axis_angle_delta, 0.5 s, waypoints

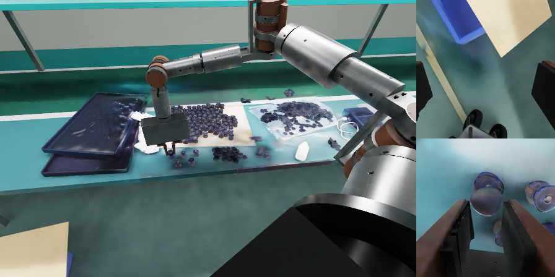R 625 -227 54, 0 0 -100, -34 -94 0, 19. L 563 459 -35, 24 2 -97, 64 -76 15, 72. Base. Head -35 43. Camera 138 -45 582, 59 -43 -68, -58 -81 0

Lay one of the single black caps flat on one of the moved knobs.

right position: 0.2 -0.2 -0.9; rotation: -0.66 -0.59 0.47 0.3; gripper: 1.3
left position: 0.0 0.0 0.0; rotation: -0.38 0.11 -0.92 0.1
base: 0.0 0.0 0.0
head: 0.2 0.0
